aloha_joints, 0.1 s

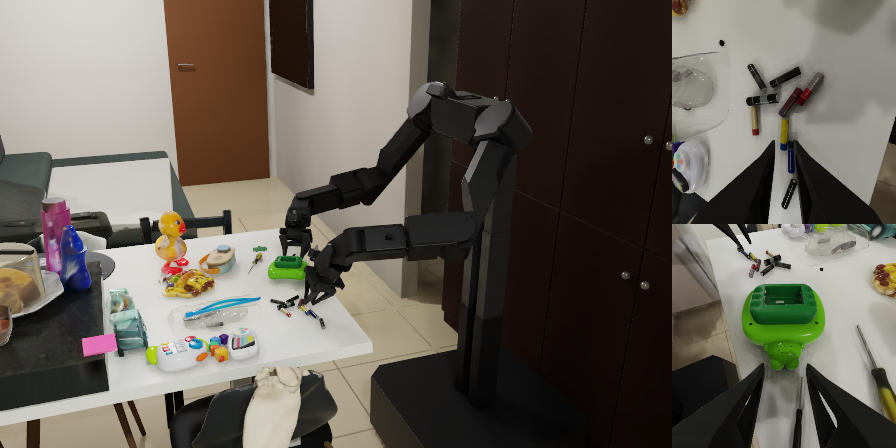R joints -32 20 24 -59 -21 54 26, 521 -115 27, 37 72 -59, 89 -45 0, 49. L joints 47 -28 -44 59 3 -56 -28, 567 206 38, 38 -31 -87, -93 -15 -35, 21. Camera 1034 1684 820, -32 -88 -34, -94 34 0
[0.821, -0.495, -0.767, 1.023, 0.057, -0.978, -0.484, 0.21, -0.552, 0.351, 0.413, -1.033, -0.365, 0.947, 0.461, 0.49]

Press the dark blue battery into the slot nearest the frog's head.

[0.820, -0.500, -0.771, 1.023, 0.042, -0.972, -0.477, 0.22, -0.552, 0.351, 0.413, -1.033, -0.365, 0.947, 0.461, 0.50]
